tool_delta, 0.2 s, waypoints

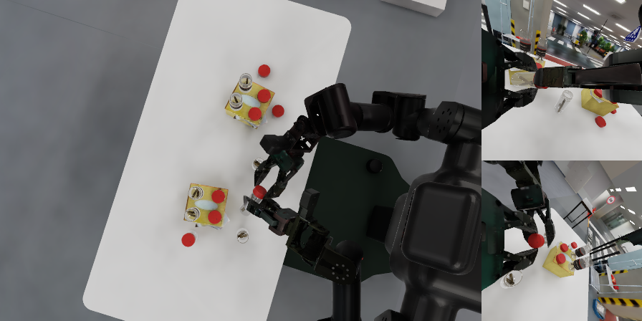R 63 1223 -9, -50 55 -67, -49 46 74, 42. L 29 1254 -29, -69 54 48, 66 74 12, 38. Camera 1372, 0 100 7, 100 0 0

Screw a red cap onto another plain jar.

R504500500500502543495 L499497500501499500485
